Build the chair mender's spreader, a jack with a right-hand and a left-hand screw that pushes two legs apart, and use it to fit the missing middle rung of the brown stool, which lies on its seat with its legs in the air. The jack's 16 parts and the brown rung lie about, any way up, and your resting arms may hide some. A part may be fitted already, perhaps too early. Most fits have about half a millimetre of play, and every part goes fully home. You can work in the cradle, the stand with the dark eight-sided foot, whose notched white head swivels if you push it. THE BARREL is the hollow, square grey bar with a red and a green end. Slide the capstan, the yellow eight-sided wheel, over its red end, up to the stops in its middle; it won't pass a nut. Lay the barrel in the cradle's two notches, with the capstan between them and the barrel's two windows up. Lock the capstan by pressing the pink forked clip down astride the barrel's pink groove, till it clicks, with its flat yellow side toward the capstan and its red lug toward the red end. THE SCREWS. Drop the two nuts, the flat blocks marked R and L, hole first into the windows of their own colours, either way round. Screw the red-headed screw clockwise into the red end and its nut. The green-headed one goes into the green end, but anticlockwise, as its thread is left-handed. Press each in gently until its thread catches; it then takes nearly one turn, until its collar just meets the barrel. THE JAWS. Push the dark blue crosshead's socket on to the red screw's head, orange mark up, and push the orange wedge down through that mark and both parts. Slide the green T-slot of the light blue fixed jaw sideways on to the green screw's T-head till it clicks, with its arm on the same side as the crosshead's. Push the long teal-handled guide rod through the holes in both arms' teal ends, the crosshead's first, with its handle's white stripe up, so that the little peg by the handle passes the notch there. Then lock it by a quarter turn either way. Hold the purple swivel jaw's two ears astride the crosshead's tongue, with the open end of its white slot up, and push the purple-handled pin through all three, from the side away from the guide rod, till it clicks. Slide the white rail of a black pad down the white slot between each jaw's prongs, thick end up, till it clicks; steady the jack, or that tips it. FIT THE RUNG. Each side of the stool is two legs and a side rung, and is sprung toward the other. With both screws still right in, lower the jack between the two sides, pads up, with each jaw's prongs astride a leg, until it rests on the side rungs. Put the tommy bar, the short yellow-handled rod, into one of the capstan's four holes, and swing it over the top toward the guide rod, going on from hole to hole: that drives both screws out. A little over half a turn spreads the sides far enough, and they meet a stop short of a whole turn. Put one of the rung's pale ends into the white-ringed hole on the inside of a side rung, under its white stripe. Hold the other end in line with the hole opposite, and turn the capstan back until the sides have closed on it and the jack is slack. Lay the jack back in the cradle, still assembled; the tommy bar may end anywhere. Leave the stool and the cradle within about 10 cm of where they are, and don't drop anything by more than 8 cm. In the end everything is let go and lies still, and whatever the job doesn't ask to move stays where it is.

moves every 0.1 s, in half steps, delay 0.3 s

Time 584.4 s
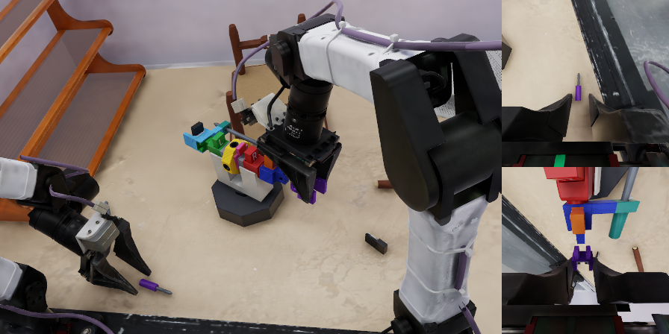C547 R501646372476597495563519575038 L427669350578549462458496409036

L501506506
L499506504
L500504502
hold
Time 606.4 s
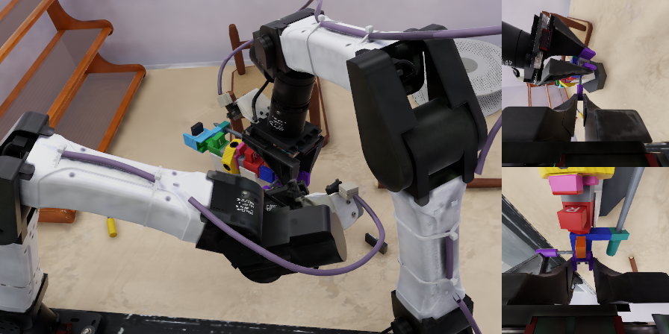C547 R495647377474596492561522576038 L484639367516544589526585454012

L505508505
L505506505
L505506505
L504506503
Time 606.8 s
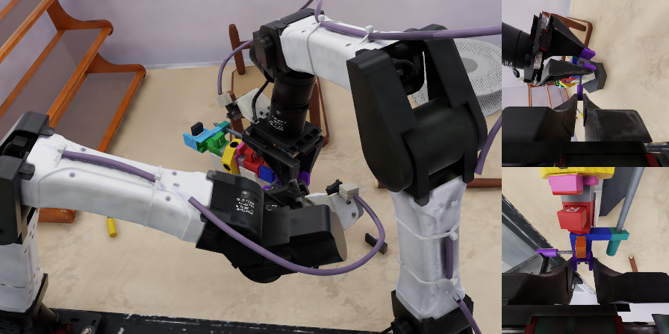C547 R495647377474596492561522576038 L484639367516544589525585454012

L504504503
L504504503
L504504503
L502504500
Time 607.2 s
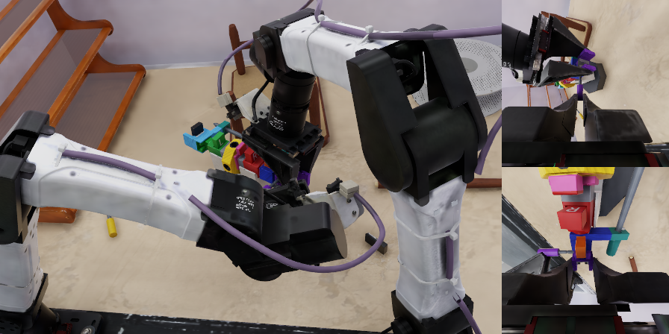C547 R495647377474596492561522576038 L484640368516544588526585453012

hold
L499500496
L499500496
L499500496
L497500495
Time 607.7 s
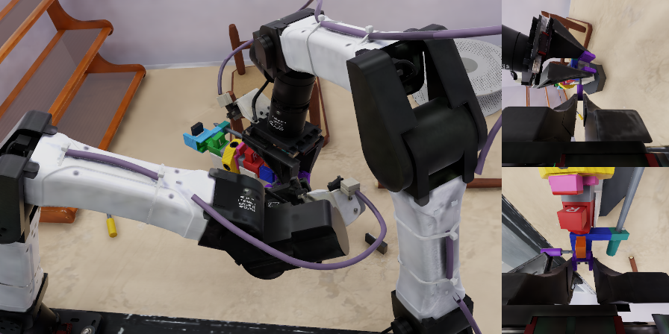C547 R495647377474596492561522576038 L485640369516544589527584454012

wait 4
L500500502
L501500504
L503500505
L505500505
L509502506
L509502506
L509502506
L507502505
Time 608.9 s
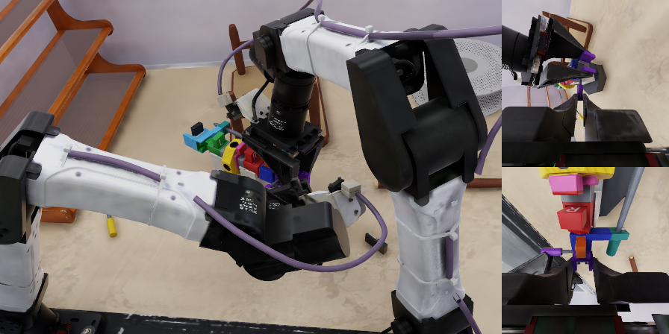C547 R495647377474596492561522576038 L485640369515543589526585455012

L508500503
L508502503
L508500503
L506500503
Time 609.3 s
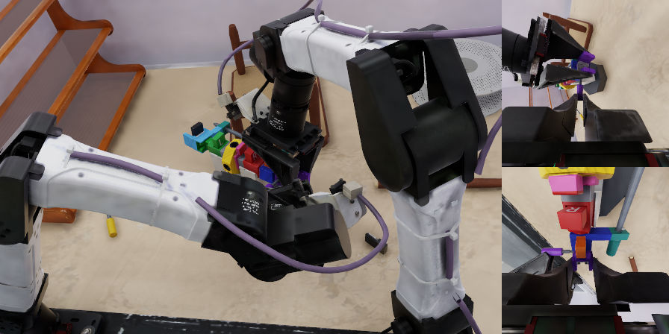C547 R495647377474596492561522576038 L485640369515542589525586455012

L506500503
L506500503
L506500503497502495490
L506500503
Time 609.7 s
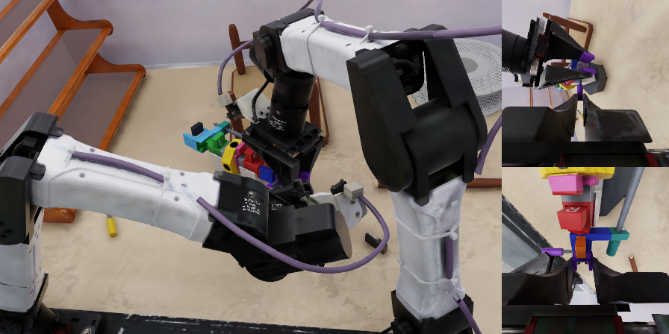C547 R495647377474596492561522576038 L485640369515542589524586455012

L504500501
L500500500500500500490
L500500500
hold
hold
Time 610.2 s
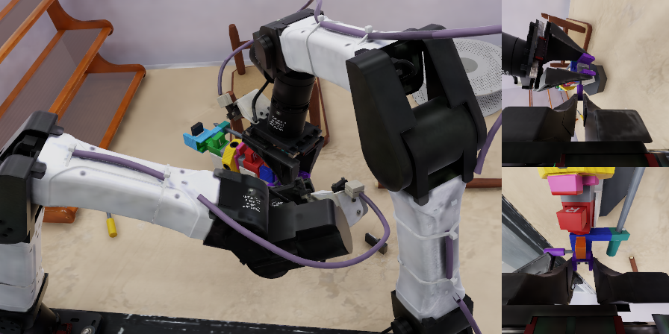C547 R495647377474596492561523576038 L486641370515544589524585454012

L500500500
L502500502500500500490
L503502505
L507502507
L508502510
L508502510
L508502510502502498490
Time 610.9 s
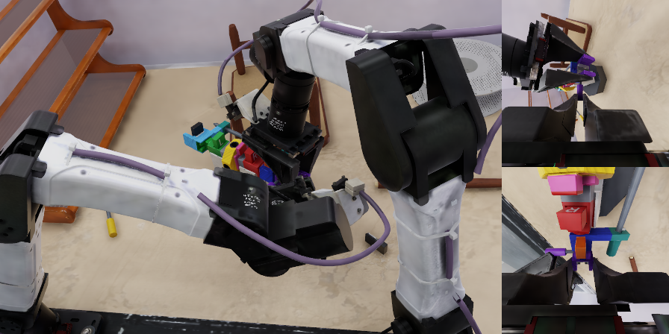C547 R495647377474596492561523576038 L486641370515544589525585454012

L508502510
L508502510
L509502508
L507502507
